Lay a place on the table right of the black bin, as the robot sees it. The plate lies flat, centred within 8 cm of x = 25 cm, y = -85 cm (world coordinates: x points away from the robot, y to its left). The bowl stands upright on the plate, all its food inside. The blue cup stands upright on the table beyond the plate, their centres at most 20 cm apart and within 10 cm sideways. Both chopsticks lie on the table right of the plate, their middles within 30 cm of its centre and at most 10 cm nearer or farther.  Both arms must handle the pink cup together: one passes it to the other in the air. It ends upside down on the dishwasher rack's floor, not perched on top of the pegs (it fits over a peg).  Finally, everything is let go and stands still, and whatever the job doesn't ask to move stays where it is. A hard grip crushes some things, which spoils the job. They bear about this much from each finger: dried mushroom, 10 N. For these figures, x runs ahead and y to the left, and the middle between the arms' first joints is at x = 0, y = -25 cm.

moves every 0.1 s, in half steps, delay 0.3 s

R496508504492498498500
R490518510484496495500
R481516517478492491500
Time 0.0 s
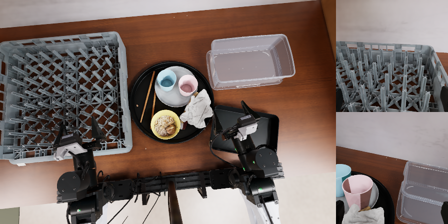C580 R549647282472509595595488529094 L428645269474508596597499526094

R473496525482490491500
R464482532483486489500
R460482538481484487500
R454482546479480485500
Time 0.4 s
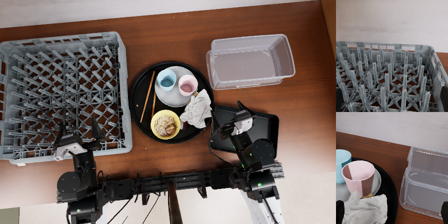C580 R548653284471523593594489532094 L428645269474508596597499526094

R447482552479478485500
R439484557477476485500
R437492557473474485500
R435498559469472484500
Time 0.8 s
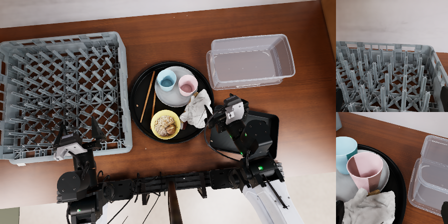C580 R542655290467542585591489541094 L428645269474508596597499526094

R431498563467472484500
R435502553467474484500
R444508541469476486500
R461508522476480491500
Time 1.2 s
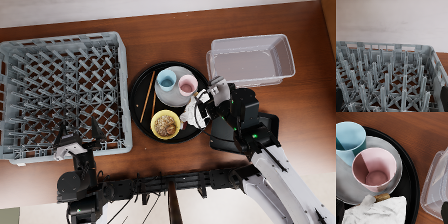C580 R533659299464565567584492553094 L428645269474508596597499526094

R469504513482484493500
R478498505490488498500
R480494505496490500500
R484490505498492500500
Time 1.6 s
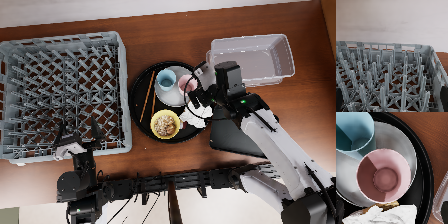C580 R527663305465581547579498562094 L428645269474508596597499526094

R484490505500492502500
R486488505504492502500
R486488503504494502500
R486488505504494502500
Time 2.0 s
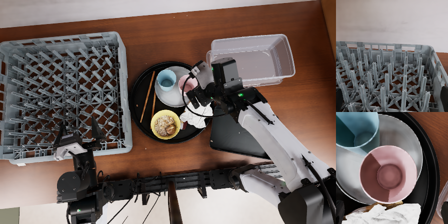C580 R526664305466584542577499564094 L428645269474508596597499526094

R488488505504494502500
R490490506502496502500
R494494502
R496498500
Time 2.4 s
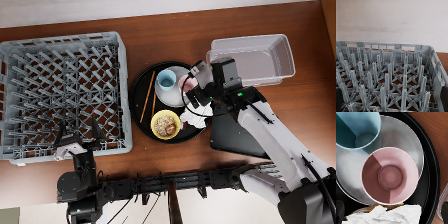C580 R525664305465584542576499565094 L428645269474508596597499526094

hold
hold
hold
hold
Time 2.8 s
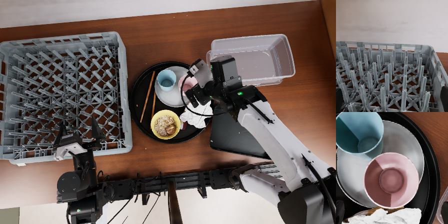C580 R524662305464583542575499566094 L428645269474508596597499526094

R494524504496500498500
R488548505492500498500
R481558515
R479552523500502500500
R481544523
R485542519
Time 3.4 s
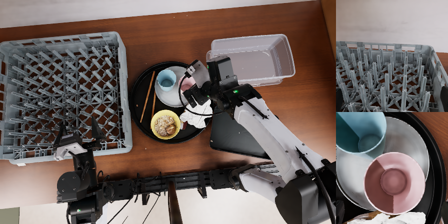C580 R522667306464584540574500567094 L428645269474508596597499526094

R491536514500506500500
R495528514502506500500
R499518512502506500500
R504518506500506498500
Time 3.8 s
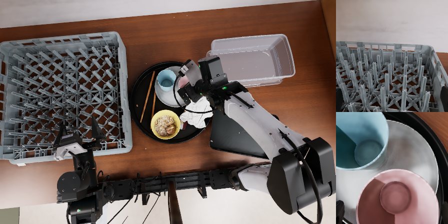C580 R518673310462584540573500568094 L428645269474508596597499526094

R506512504500506498500
R506508502500506498500
R508506502500508498500
R506506502502508498500
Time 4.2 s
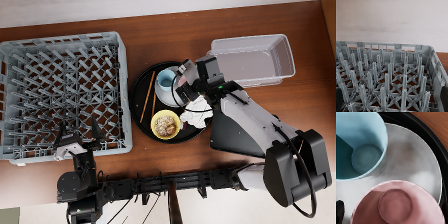C580 R516676312462583541573500568094 L428645269474508596597499526094

R508506502502508498500
R508508498
R510510494
R506510494
R504506496
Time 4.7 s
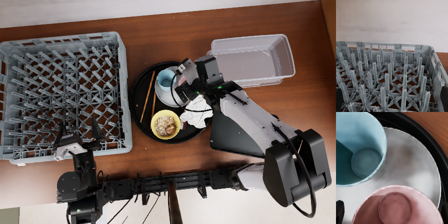C580 R516675313462582542574500567094 L428645269474508596597499526094

hold
hold
hold
hold
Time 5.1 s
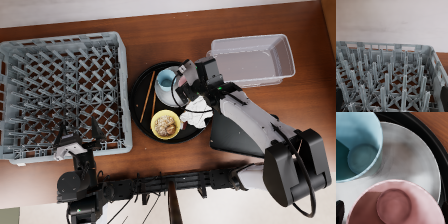C580 R517676312464583542575500566094 L428645269474508596597499526094

R500498500500498500460
R500498500500498500460
R500498500500498500476
R500498500500500500476
R500498502500500500476
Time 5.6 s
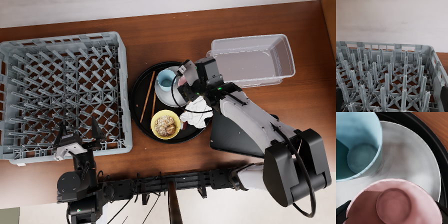C580 R517677312464583542575499566075 L428645269474508596597499526094

R495458514506500502490
R491418526514500507490
R481368523511500515490
R473324521511500523490
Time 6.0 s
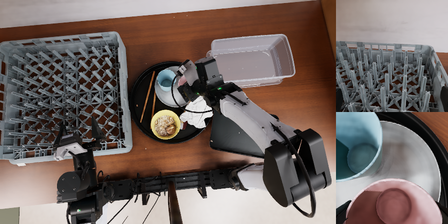C580 R517677312464583542575499566075 L428645269474508596597499526094

R472342501494504538490 L522508509496518498500
R473382477476510549490 L541518518490534496500
R474430463461514558490 L559518529488552493500
R470444464459516564490 L570512535490564492500
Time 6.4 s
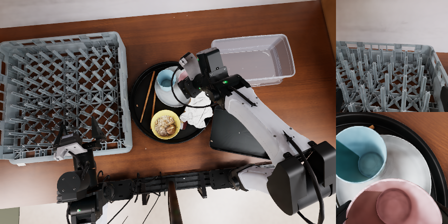C580 R516662312462583541575502566075 L428645269475508596597499525094

R465444468461516568490 L578498538496570494500
R466448462459516568490 L584484534502572494500
R468458458457518568490 L585472530506574496500
R468464456453518568490 L583462528510572496500
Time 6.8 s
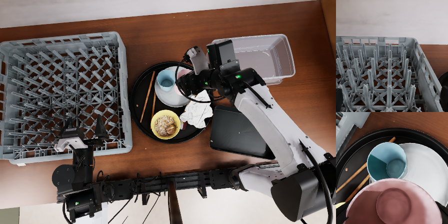C580 R514654309445578531577531556075 L433649274494514599600495507094

R470468457451518566490 L583452526514574499500
R472472457447520566490 L583448526516576501500
R474476459447520564490 L583450522518576501500
R478480459443520561490 L583450520520576501500
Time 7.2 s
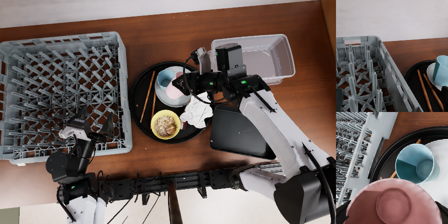C580 R510651305426563526567563539075 L443649279527514595596490474094

R480480465445518557490 L585456514518578501500
R481478471447518556490 L588462510518578503500
R483478477451516552490 L588466506518578503500
R483484479452514548490 L586470502518576501500
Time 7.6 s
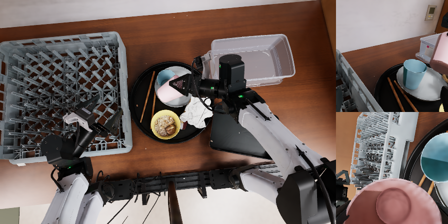C580 R505650302413542526547586519075 L454646284559509580581488442094

R483484481460510544490 L576474500518568501500
R479488483466506538490 L566478499518560501500
R485492485475504529490 L550480498516546501500
R488488491483502523490 L538482500514534503500
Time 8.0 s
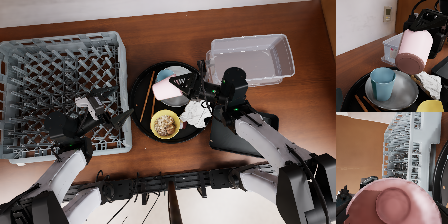C580 R503645301407519532522597506075 L467644287584504553554490416094

R492490498489502515490 L524484499510522502500
R494496500490502510490 L516484501512516503500
R496504500492502506490 L508484502512510501500
R498504500494502502490 L506486504510508500500
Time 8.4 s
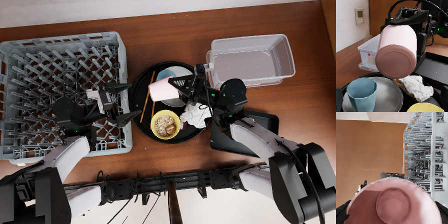C580 R501641299405504532505600501075 L474643287594502534534492406094

R498506502 L506488504506506500500
R498506502 L506488506504506500500
R498504500 L504490504
R498504500 L502494504
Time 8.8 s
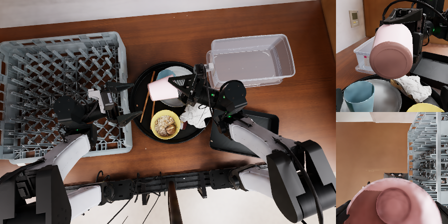C580 R500640298405502532502600499075 L475642287595502531531495405094

hold
hold
hold
hold
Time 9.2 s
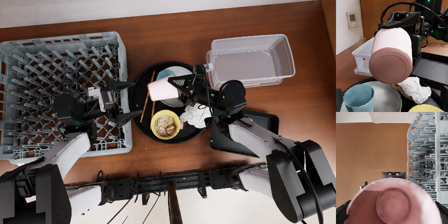C580 R500641298406502533502600498075 L476641288596501529529497404094

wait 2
L517500515500496500500
L537500528
L551500530498494500500
L551498530498490500500
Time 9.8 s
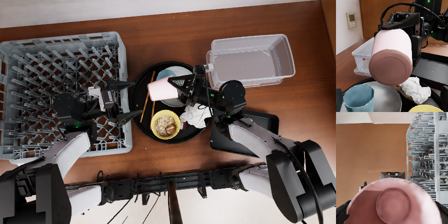C580 R500641298406503533502600497075 L476641288596501528528497404094

L543498524500490500500
L535498522502490500500
L521500517500492500500
L513500515500492500500
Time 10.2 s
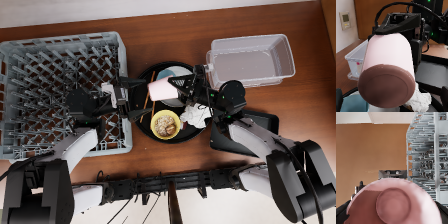C580 R500641298406503533502600497075 L485641290597501525525496403094

L503500512500492500500
L500500510500492500500
L498500510500494500500
L498500508
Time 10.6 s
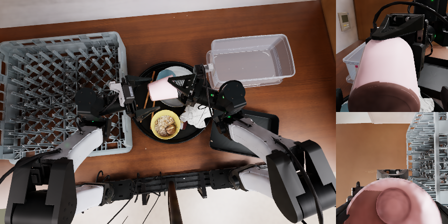C580 R500641298406503533502600497075 L490641291597501526526497403094

L498500508
L498500508
L498500506
L498500506
hold
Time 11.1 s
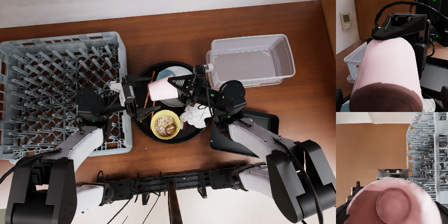C580 R500641298406503533502600497075 L490641291596502527527497404094

hold
hold
hold
L500498500500500500460
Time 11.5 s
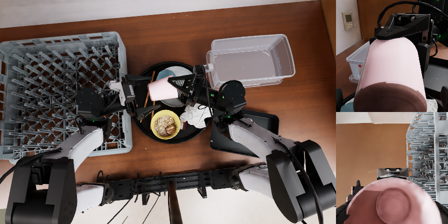C580 R500641298406503533502600497075 L490641292596502528528497404094

L500498500500500500460
L500500500500500500467
L500500498500500500479
L500500500500500500480
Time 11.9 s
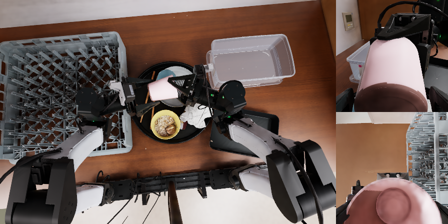C580 R500641298406503533502600497075 L490641292596502528528497404067

L500500500500500500480
R500500500500500500520
R500500500500500500520
R500500500500500500515
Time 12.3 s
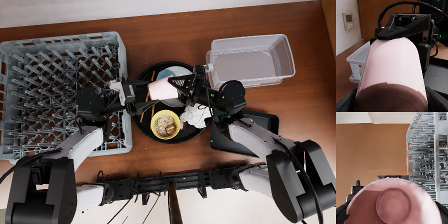C580 R500641298406503533502600497075 L490641292596502528528497404061

hold
hold
hold
R520488505514498499500 L475492489510502502490
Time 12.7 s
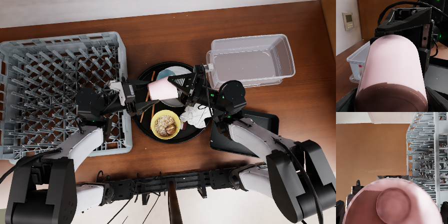C580 R500641298406503533502600497093 L490641292596502528528497404061

R538476510526496495500 L449484478518502505490
R541478520537496484500 L435478477524500509490
R533478526543494472500 L435472477525498513490
R517470527554492465500 L451480478521498517490
R509462530562490461500 L461482486521498519490
R503472530562490455500 L464476496525496521490
